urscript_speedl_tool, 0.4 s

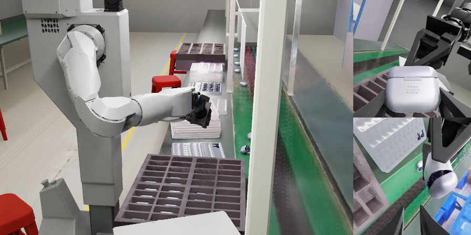R 128 632 1677, 33 70 64, 27 -72 64, 19. L 112 645 1744, 21 -21 -96, -90 -43 -10, 58. Camera 877, 0 34 94, 100 0 0

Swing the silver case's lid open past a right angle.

speedl(in_tool([0.015, 0.002, 0.024, -0.14, 0.08, -0.22]), a=5) # right
rq_move(200) # right
speedl(in_tool([0.000, -0.006, -0.008, -0.07, 0.05, -0.10]), a=5) # left
rq_move(121) # left
